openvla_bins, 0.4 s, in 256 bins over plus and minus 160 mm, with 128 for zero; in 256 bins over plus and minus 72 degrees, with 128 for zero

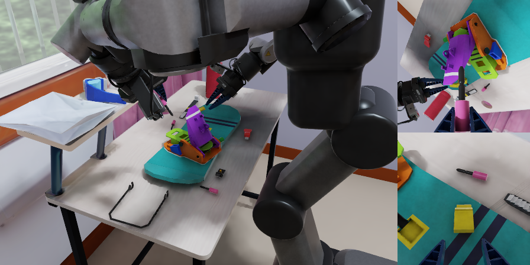R 43 -104 1231, -70 70 15, -29 -47 83, 33. L -94 -83 811, 39 40 83, -82 56 12, 12. Camera 601, 0 -87 -50

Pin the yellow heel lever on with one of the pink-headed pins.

127 130 128 128 129 128 85 127 129 129 127 127 128 0
